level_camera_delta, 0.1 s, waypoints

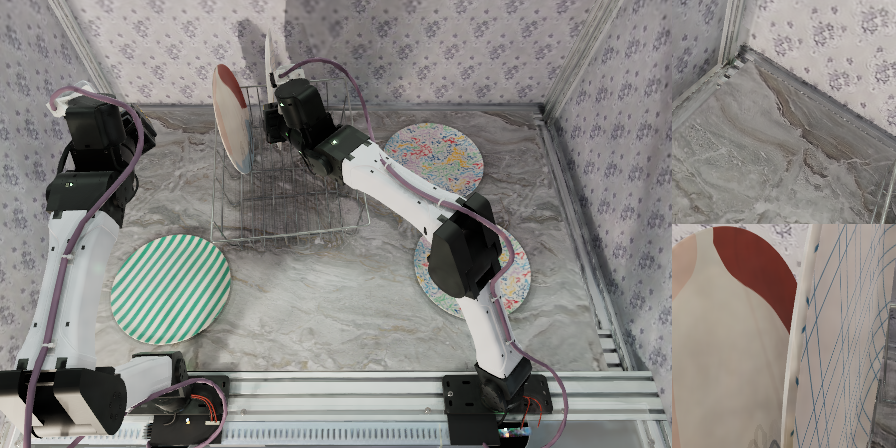R -115 656 650, -45 38 81, 89 18 42, 3. L -365 586 533, -34 43 84, 83 -27 48, 52. Camera 931, 0 86 51, 100 0 0

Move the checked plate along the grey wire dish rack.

R501537507495501496497 L500500501500500501501
